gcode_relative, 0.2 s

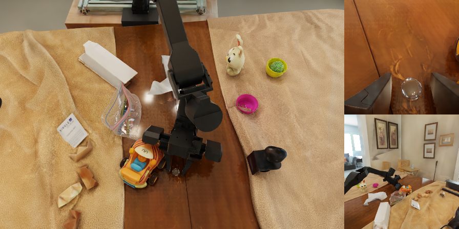R 633 136 21, 71 -19 -68, -26 -96 -1, 31. Camera 769 127 586, -45 0 -89, -1 100 0

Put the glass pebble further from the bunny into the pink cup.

G91 G1 X0.3 Y-0.3 Z-5.4 A0.2 B0.0 C-0.3 S30.5
